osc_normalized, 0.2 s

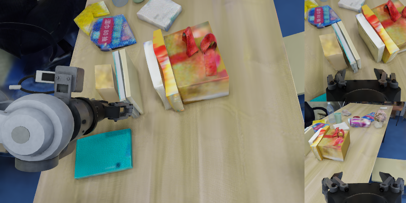R 298 -451 260, 75 30 -58, 37 -93 -1, 90. L 407 33 195, 54 -2 -84, -16 -98 -8, 70. Camera 133 -212 710, 46 26 -85, 6 -96 -26

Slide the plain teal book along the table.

[0.000, 0.000, 0.000, 0.000, 0.000, 0.000, -1.00, 0.052, -0.106, -0.022, -0.029, -0.027, -0.136, -0.56]
